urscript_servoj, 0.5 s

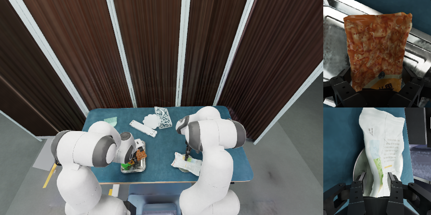R joints -2 20 -2 -138 14 121 53, 328 -233 36, -57 24 -79, -73 31 61, 38. L joints -13 12 -2 -161 -2 172 7, 350 164 14, -2 0 -100, -90 -44 2, 85. Camera -95 -58 1118, 65 0 -76, -4 -100 -3
servoj([-0.0306, 0.3501, -0.0370, -2.4104, 0.2466, 2.1103, 0.9167]) # right
rq_move(142) # right
servoj([-0.2185, 0.2074, -0.0290, -2.8079, -0.0337, 2.9990, 0.1230]) # left
rq_move(0) # left

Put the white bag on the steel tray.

rq_move(254) # right
servoj([-0.2185, 0.2074, -0.0288, -2.8050, -0.0337, 2.9990, 0.1230]) # left
rq_move(51) # left
